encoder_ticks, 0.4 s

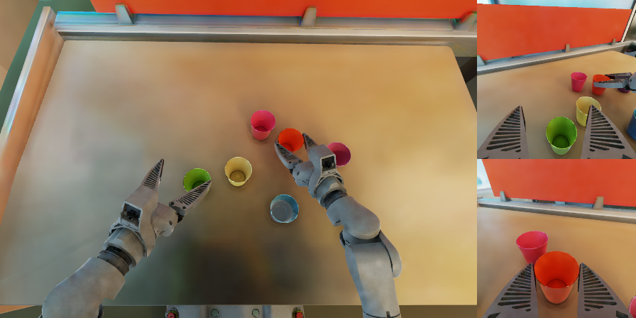R joints -48 -9 -5 -100 3 -40 14, 686 -157 78, 83 26 -49, 30 -95 0, 82. L joints 66 15 -1 -142 -6 63 -19, 547 136 183, 79 -35 -50, -40 -92 0, 119. Base. Camera 352 23 803, 36 -3 -93, 0 -100 3
1504,1941,1994,911,2077,1592,2212,82,2795,2214,2041,437,1976,2768,1835,119,0,0,2048

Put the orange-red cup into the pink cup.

1508,1940,1994,866,2077,1543,2212,70,2795,2214,2041,437,1976,2768,1835,119,0,0,2048
